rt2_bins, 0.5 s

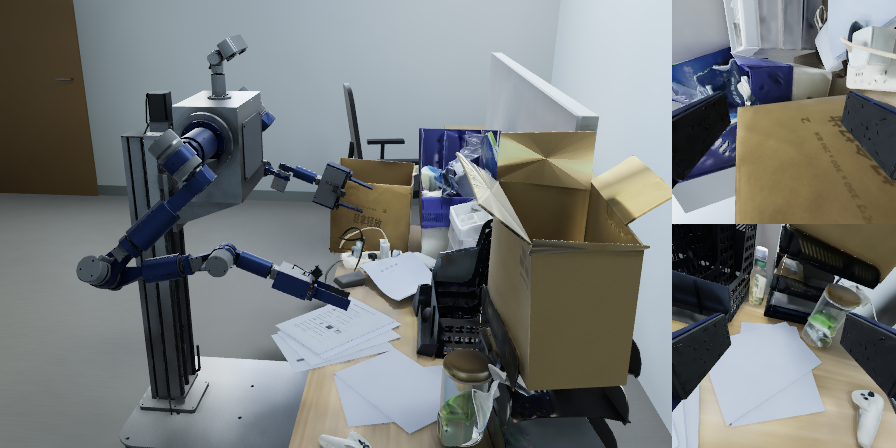R 393 -402 241, 93 0 -36, 10 -96 27, 86. L 393 404 240, 93 2 -36, -36 -1 -93, 86. Camera 520 -1775 940, -10 93 -34, 99 10 0

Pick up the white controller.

0 119 81 99 149 152 101 22 123 102 128 79 131 110 0
